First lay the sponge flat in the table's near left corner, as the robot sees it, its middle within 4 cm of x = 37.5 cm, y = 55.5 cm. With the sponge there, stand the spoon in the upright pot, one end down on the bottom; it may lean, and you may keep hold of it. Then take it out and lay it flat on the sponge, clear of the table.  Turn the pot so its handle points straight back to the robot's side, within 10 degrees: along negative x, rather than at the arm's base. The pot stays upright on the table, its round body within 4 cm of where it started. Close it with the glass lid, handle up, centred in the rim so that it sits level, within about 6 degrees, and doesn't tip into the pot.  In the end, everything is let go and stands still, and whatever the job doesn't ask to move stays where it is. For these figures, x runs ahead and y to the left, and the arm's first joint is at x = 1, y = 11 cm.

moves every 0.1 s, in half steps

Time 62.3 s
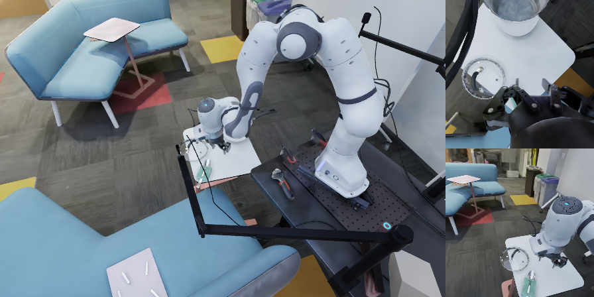C548 R497740463513597520584500446061e557584441

R554478555491522506500
R543482543492518507500
R543482549492518507500
R547480551492520507500
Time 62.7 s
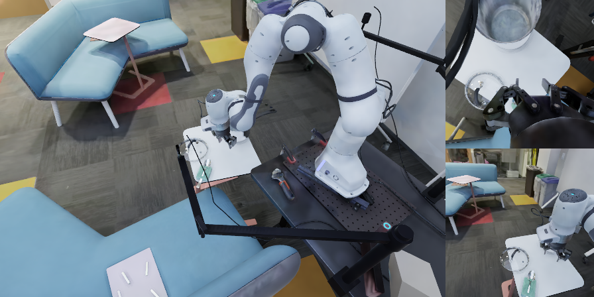C548 R504738470513598517579500439061e562581445

R554480559492522507500
R542482548492516507500
R544480552494518508500
R545480553494518508500
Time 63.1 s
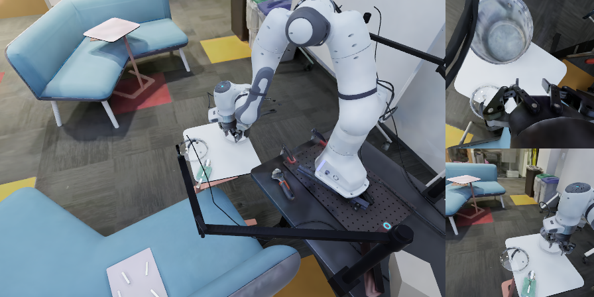C548 R513736479513598513572499431061e567578450

R550478561493522510500
R539482548494516508500
R541480552494518508500
R543480553494518508500
